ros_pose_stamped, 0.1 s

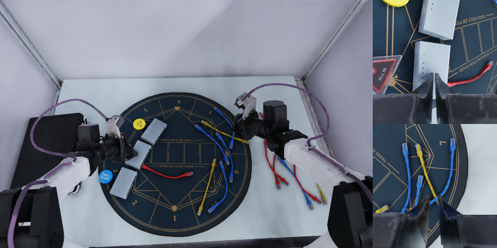R 448 -152 95, 60 53 -60, 66 -76 -2, 12. L 366 225 45, 51 -56 -65, -27 -82 50, 0. Camera 63 48 837, 47 -2 -88, 0 -100 2
right_pose: {position: {x: 0.4481, y: -0.1518, z: 0.0954}, orientation: {x: -0.840, y: -0.310, z: -0.415, w: 0.162}}
right_gripper: {position: 0.0120}
left_pose: {position: {x: 0.3658, y: 0.2253, z: 0.0451}, orientation: {x: 0.906, y: -0.051, z: 0.299, w: 0.294}}
left_gripper: {position: 0.0000}

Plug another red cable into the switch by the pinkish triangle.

right_pose: {position: {x: 0.4593, y: -0.1860, z: 0.0997}, orientation: {x: -0.839, y: -0.305, z: -0.422, w: 0.160}}
right_gripper: {position: 0.0124}
left_pose: {position: {x: 0.3460, y: 0.2297, z: 0.0232}, orientation: {x: 0.926, y: -0.033, z: 0.252, w: 0.279}}
